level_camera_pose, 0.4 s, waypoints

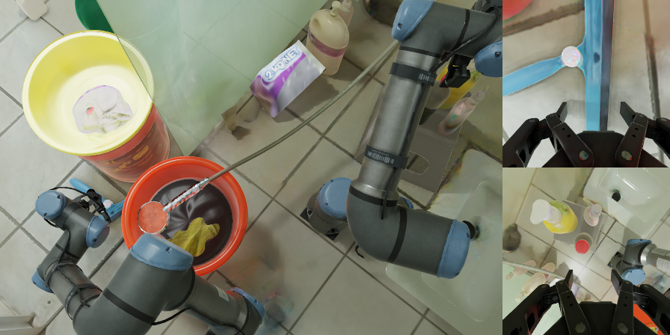R 459 909 536, 0 100 0, -11 0 -99, 66. L -526 1413 260, 0 100 0, 59 0 -81, 88. Camera 1427, 0 95 31, 100 0 0
R615727384500600500489500401066 L369853315500600500559500419088

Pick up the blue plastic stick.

L369853315501600500559500419048
